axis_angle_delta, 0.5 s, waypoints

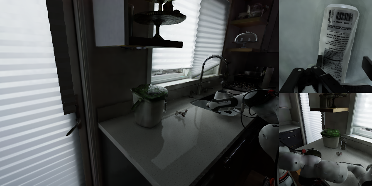R 534 -626 86, 12 -15 -98, -85 49 -18, 68. Camera 50 610 720, 76 -58 -29, -60 -80 2

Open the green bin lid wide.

position: -0.2 0.3 10.6; rotation: 0.66 -0.42 -0.62 1.1; gripper: 8.4
